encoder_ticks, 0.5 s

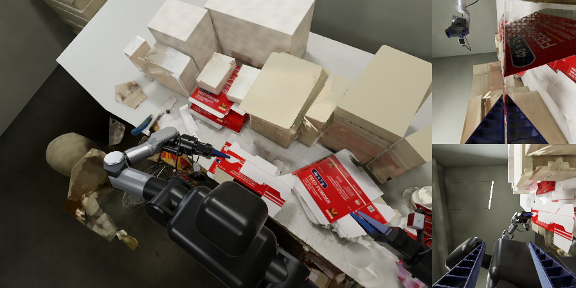R joints 4 -72 -34 -87 -163 97 -73, 270 -306 372, 22 97 0, 0 0 -100, 69. L joints 30 82 4 -118 -11 -56 120, 246 179 182, 19 -97 -17, 0 17 -99, 5. Camera 117 -117 1176, 14 35 -92, 54 -81 -23
2096,1234,1666,1061,199,3146,1212,69,2387,2980,2095,708,1921,1406,3416,5

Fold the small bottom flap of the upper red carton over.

2096,1234,1666,1061,199,3146,1212,69,2252,2953,1988,915,1893,1278,3427,0
